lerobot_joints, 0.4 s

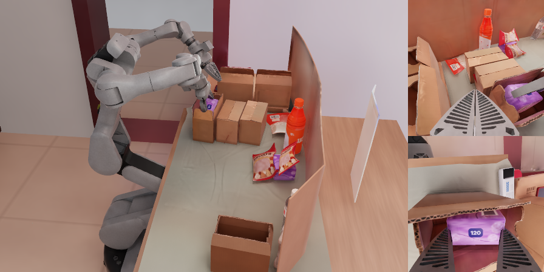R joints 32 12 -105 -100 10 -34 50, 355 313 157, 25 34 -90, 16 91 39, 106. L joints 125 52 -73 -118 -37 50 -61, 392 484 236, 64 -35 -68, -47 -88 0, 0. Camera 510 -1555 1256, -8 82 -56, 100 10 0
{"right_j1.pos": 32.5, "right_j2.pos": 12.2, "right_j3.pos": -105.4, "right_j4.pos": -99.7, "right_j5.pos": 10.0, "right_j6.pos": -33.7, "right_j7.pos": 50.0, "right_grip.pos": 89, "left_j1.pos": 124.6, "left_j2.pos": 52.4, "left_j3.pos": -73.4, "left_j4.pos": -118.0, "left_j5.pos": -37.1, "left_j6.pos": 50.1, "left_j7.pos": -61.0, "left_grip.pos": 0}

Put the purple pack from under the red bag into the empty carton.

{"right_j1.pos": 28.8, "right_j2.pos": 13.6, "right_j3.pos": -108.5, "right_j4.pos": -98.3, "right_j5.pos": 8.5, "right_j6.pos": -34.8, "right_j7.pos": 47.1, "right_grip.pos": 100, "left_j1.pos": 124.6, "left_j2.pos": 52.4, "left_j3.pos": -73.4, "left_j4.pos": -118.0, "left_j5.pos": -37.1, "left_j6.pos": 50.1, "left_j7.pos": -61.0, "left_grip.pos": 0}
